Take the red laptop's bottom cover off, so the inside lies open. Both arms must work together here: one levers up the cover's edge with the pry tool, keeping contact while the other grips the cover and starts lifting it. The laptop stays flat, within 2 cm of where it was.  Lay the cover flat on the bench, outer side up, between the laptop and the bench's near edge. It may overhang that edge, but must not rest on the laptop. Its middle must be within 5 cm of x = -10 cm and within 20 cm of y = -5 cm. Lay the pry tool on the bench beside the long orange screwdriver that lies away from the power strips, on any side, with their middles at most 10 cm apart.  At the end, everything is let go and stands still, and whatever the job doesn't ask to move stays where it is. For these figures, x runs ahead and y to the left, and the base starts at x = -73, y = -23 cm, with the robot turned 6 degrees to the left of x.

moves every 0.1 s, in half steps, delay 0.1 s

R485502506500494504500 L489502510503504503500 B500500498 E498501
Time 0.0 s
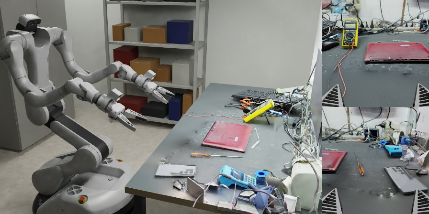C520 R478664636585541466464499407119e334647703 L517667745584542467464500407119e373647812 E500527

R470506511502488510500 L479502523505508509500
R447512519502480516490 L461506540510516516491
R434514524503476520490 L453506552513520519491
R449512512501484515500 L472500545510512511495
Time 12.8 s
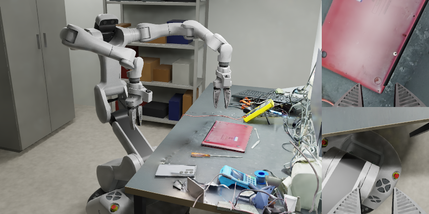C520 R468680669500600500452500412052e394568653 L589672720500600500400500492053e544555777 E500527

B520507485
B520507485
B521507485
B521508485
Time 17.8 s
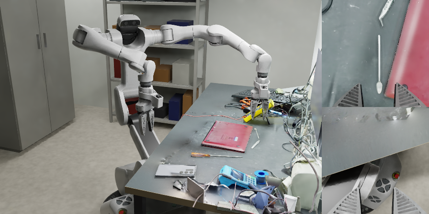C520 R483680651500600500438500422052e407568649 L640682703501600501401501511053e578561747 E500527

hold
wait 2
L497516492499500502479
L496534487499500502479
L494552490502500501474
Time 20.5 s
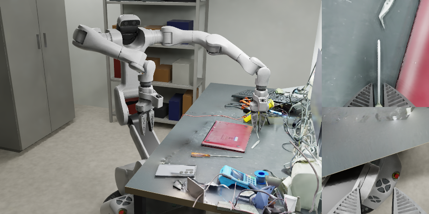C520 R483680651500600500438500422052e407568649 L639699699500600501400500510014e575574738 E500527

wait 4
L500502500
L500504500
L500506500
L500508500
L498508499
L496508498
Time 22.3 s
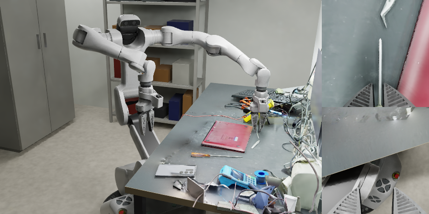C520 R483680651500600500438500422052e407568649 L639701699501600501400501509014e575575738 E500527

L498502499
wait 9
L498504499
L498502499
hold
L498502499
hold
L498502499
L498502499
L498504499
L498502499
L498502499499502502485
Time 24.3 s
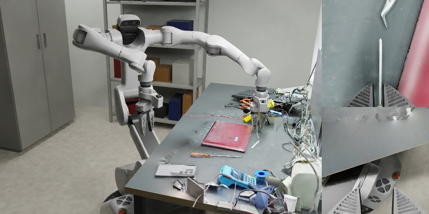C520 R483680651500600500438500422052e407568649 L639701699501600501400501509014e575575737 E500527

L498502499499502502485
L498502499500500500495
L498502499500500500495
L500502500500500500495
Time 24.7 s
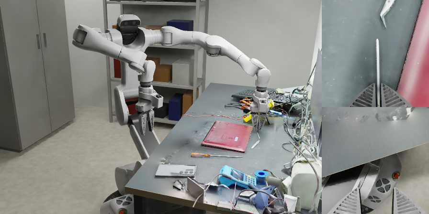C520 R483680651500600500438500422052e407568649 L639701699500600500400500509005e575575737 E500527

hold
hold
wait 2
L498492499
L498482499
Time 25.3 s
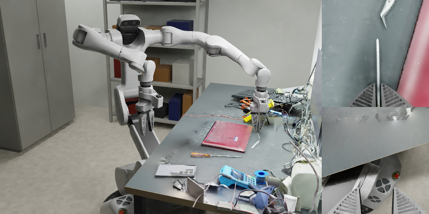C520 R483680651500600500438500422052e407568649 L639701699500600500400500509005e575575738 E500527

L499462502
L502448505
L501446503
L501450503
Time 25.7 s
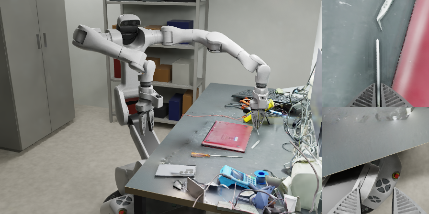C520 R483680651500600500438500422052e407568649 L638694699500600500400500510005e576570741 E500527

L503470504
L505486503
L504496505
L504498506
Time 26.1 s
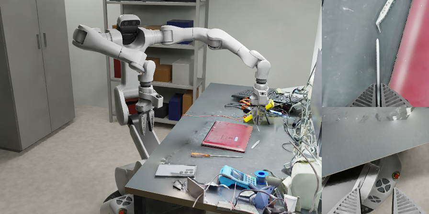C520 R483680651500600500438500422052e407568649 L637690699500600500400500510005e577566743 E500527

L504498505
L504498505
L503498504
hold
hold
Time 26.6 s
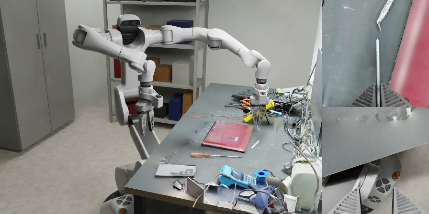C520 R483680651500600500438500422052e407568649 L638689699500600500400500510005e577566744 E500527

hold
L484500496500508500495
L465500493500514500495
L446496488500522500495
L434496484500526500495
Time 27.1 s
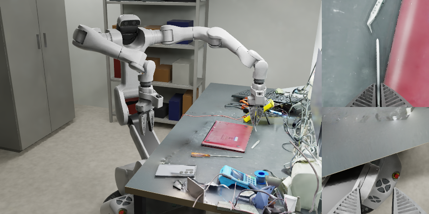C520 R483680651500600500438500422052e407568649 L633690699500600501401500517005e578563747 E500527

L447494484498520499495
L449494485498522499495
L438496486500526500495
L438496484499524502495
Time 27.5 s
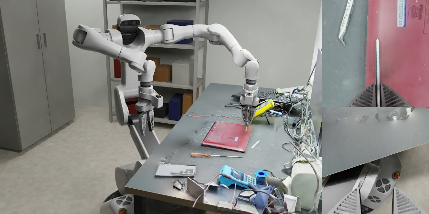C520 R483680651500600500438500422052e407568649 L621689697501600501406500533005e579559753 E500527

L441496483499524502495
L435498482498526499495
L439496482498524499495e504498518
L440496485500524500495
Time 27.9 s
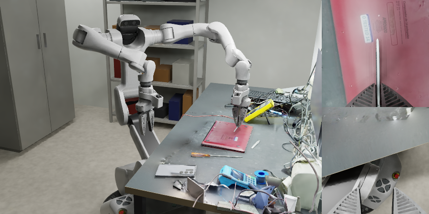C520 R483680651500600500438500422052e407568649 L609689693501600501413500549005e580557756 E500527

L429502490501526503495
L435502491501524503495
L438498484499524502495
L430498482499528502495
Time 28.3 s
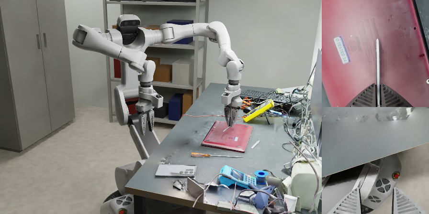C520 R483680651500600500438500422052e407568649 L597689692500600501422500562005e580556758 E500527

L438498482498526499495
L436498481498526499495
L430498482500528500495
L438498484500526500495
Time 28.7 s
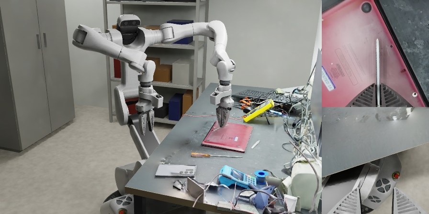C520 R483680651500600500438500422052e407568649 L584689689501600501434500575005e579555756 E500527

L437498483499526502495e498502490
L429498481499528502495e497504487
L430504491501524503495
L430504491502526501495
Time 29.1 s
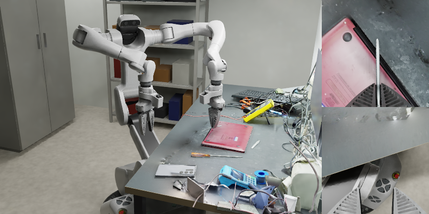C520 R483680651500600500438500422052e407568649 L573688686501600500448500585005e578554753 E500527

L427502485500530500495
L433500486499526502495
L433500486499526502495
L428500483499530502495
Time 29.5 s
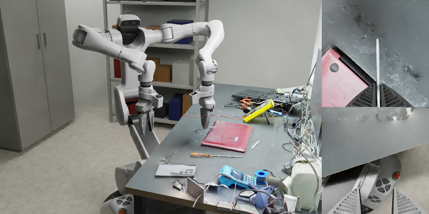C520 R483680651500600500438500422052e407568649 L560688683501600501463500593005e576553749 E500527

L431502485501526503495
L430504487502526501495
L427508490502528501495
L437508492502524501495e488510471
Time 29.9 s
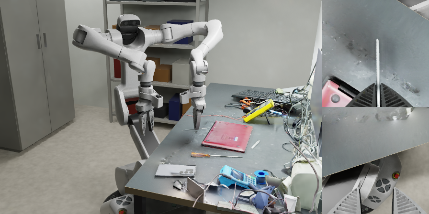C520 R483680651500600500438500422052e407568649 L548688680501600500480500598005e574553743 E500527

L458522494499516502495e495520479
L473538504501508503495
L480534503502506501495
L488528501
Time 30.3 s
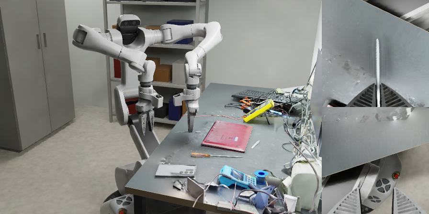C520 R483680651500600500438500422052e407568649 L541692679501600500490500599005e572555738 E500527

L493526501
L495524502
L495516502
L495514502
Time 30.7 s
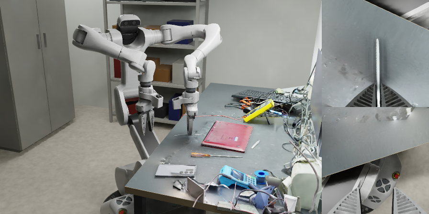C520 R483680651500600500438500422052e407568649 L540696679501600500490500600005e572558736 E500527

L496514500
L496516500
L495516502
L495516502
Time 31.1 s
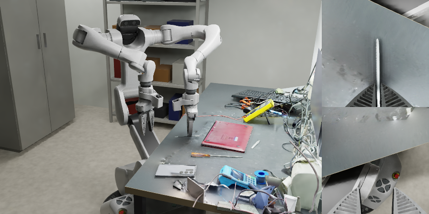C520 R483680651500600500438500422052e407568649 L540698679501600500490500600005e571559735 E500527

L495510502
L496506500
L496504500499502502517
L496502500499502502517
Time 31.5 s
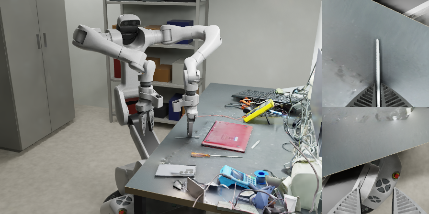C520 R483680651500600500438500422052e407568649 L540700679501600500490500600006e571560735 E500527

L495502502501500503515
L493502501
L495502502
L495500502
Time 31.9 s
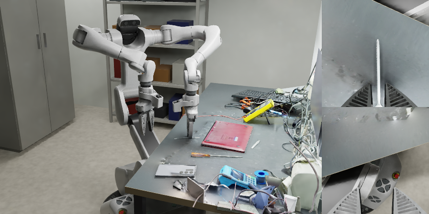C520 R483680651500600500438500422052e407568649 L540700679501600500491500600021e572560735 E500527

L496500503
hold
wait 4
L501480498496502500500
L501460498488502501500
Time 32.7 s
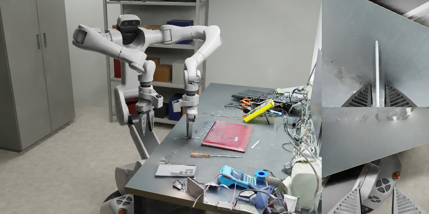C520 R483680651500600500438500422052e407568649 L540699679500600500491500600021e572559736 E500527

L504440488479504502500
L507428481473504504500
L507446465468506506500
L505468451463508506500
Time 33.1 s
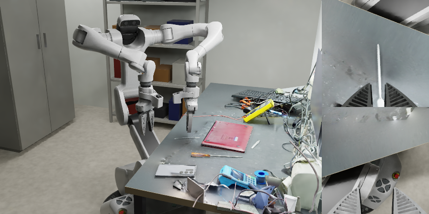C520 R483680651500600500438500422052e407568649 L539689678497599487494513599021e577556748 E500527

L502484452462508508500
L502486452464506509500
L501488453464506509500
L500490455464508509500
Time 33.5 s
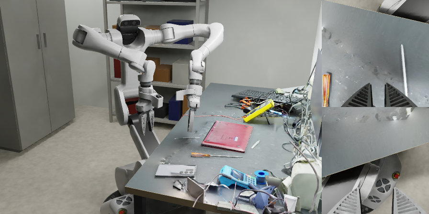C520 R483680651500600500438500422052e407568649 L540686667490592462498538593021e581560762 E500527

L498492465464508509500
L503494468465506507500
L502494474467506508500
L502494479466506510500
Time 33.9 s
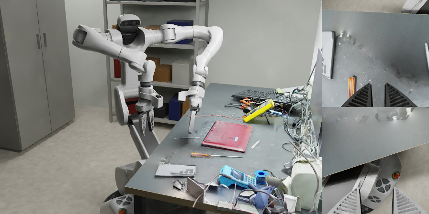C520 R483680651500600500438500422052e407568649 L540684659483579441500560580021e583567774 E500527

L502496487466506510500
L504498493467506508500
L503498499467508508500
L503500504467508508500
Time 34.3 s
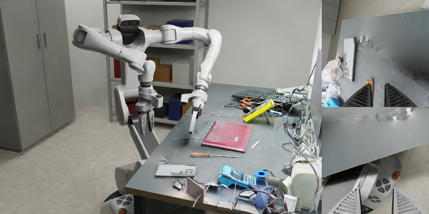C520 R483680651500600500438500422052e407568649 L540681655475561424500578563021e583573782 E500527

L502502510467508508500e502516483
L500502513467508508500e505514464
L504484500463508506500
L500492504466508505500
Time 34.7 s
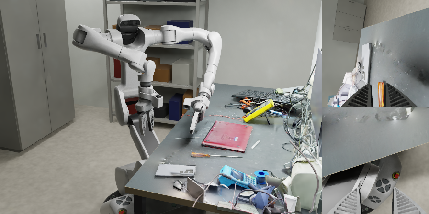C520 R483680651500600500438500422052e407568649 L541680656469538413497591541021e583578778 E500527

L493506514470510507500
L493508514471510508500e496548428
L491512513478508504500
L488510510485508503500
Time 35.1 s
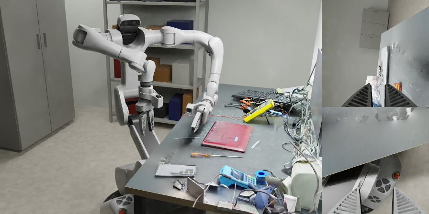C520 R483680651500600500438500422052e407568649 L542678657464516408494598519021e583585768 E500527

L490506506493504501500
L490506506
L495500502
hold
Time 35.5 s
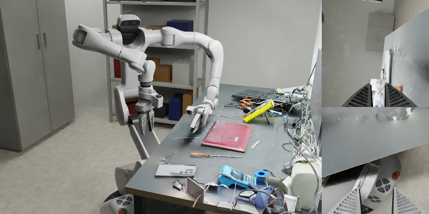C520 R483680651500600500438500422052e407568649 L541679658462511408493599515021e582589764 E500527

hold
hold
hold
B502501506
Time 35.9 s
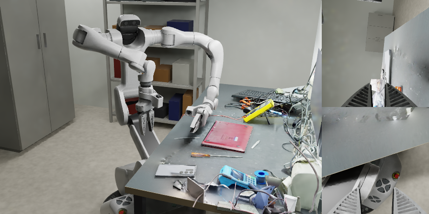C520 R483680651500600500438500422052e407568648 L541679658461511408493599515021e582589764 E500527

B502503512
B502504517
B502504519
B501505520
B501505520
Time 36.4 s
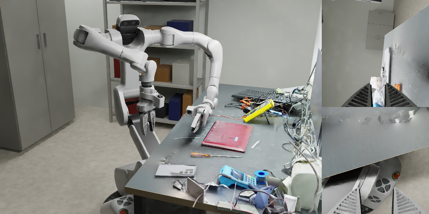C520 R485680651500600500440500420052e409568647 L542679659464511408493599515021e581589766 E500527

B501506520
B501506519
B501506519
B501506519
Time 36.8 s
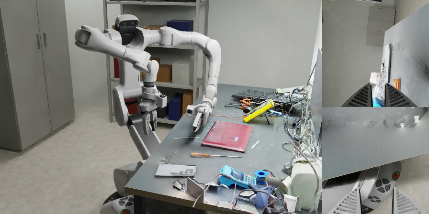C520 R487680651500600500443500418052e412568644 L545679662467511406493599514021e579589770 E500527

B501506520
B501506520
B501506520
B501506520
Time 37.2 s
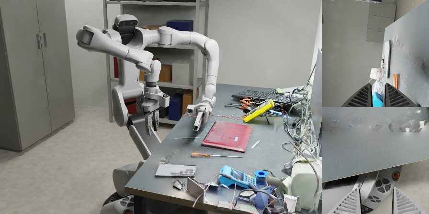C520 R490680652500600500446500416052e415568642 L547679664471511405492599514021e577589774 E500527

B501506520
B501506520
B501506520
B501506520
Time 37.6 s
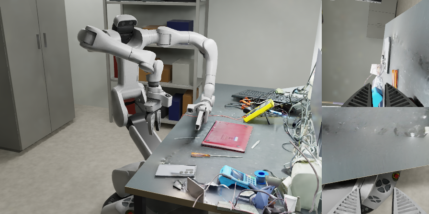C520 R493680653500600500450500414052e418568639 L549679667475511404492599514021e575589778 E500527

B501506520
B501506520
B501506519
B501506519
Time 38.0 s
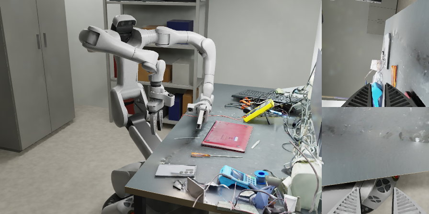C520 R496680653500600500453500412052e422568637 L552679670478511403491599514021e573589781 E500527

B501506519
B501506520
B501506520
B501506520
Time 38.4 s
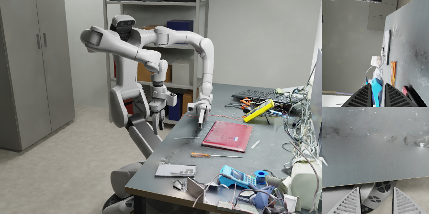C520 R498680654500600500456500410052e425568635 L554679673482511402490599513021e571589785 E500527

B501506520
B501506520
B501506520
B501506520
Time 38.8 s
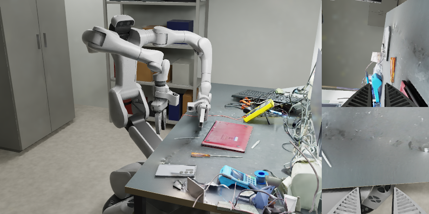C520 R501680655500600500460500408052e429568633 L556679676486511402490599513021e569589789 E500527

B501506520
B501506520
B501506520
B501506519
